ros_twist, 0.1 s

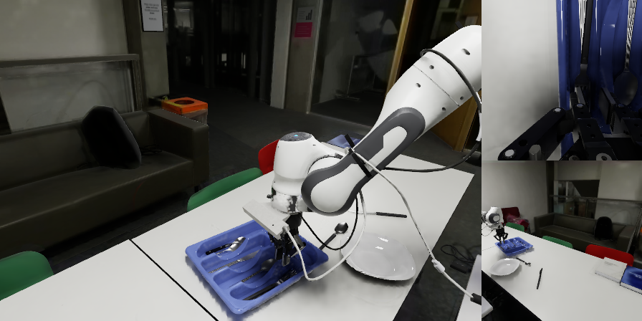R 545 231 102, -1 2 -100, 98 -22 -1, 21. Camera 205 782 668, 61 -68 -41, -73 -68 3

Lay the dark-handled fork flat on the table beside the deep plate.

twist: {linear: {x: 0.000, y: 0.038, z: -0.001}, angular: {x: -0.01, y: 0.01, z: -0.03}}
gripper: {position: 0.021}
